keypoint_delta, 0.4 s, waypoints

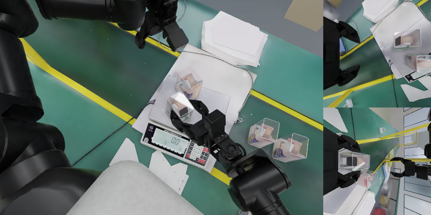R 68 663 261, -47 42 77, 85 0 52, 67. L -31 611 496, -12 98 18, -86 -1 -52, 84. Camera 884, 0 93 36, 100 0 0

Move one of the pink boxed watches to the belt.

R498491500512500507489500493 L500500500504500502496500497
